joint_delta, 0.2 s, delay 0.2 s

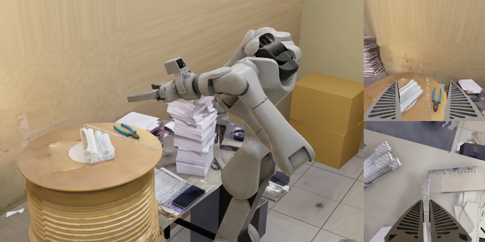R joints 5 -49 -154 -63 -155 -15 -34, 442 -456 54, -2 3 -100, -97 -26 1, 14. L joints 139 8 -138 -167 -140 63 2, 272 337 638, 95 1 -33, 2 -100 2, 119. Camera -740 1489 1255, 53 -73 -43, -81 -59 0

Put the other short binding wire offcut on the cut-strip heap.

R659326429178529790549496
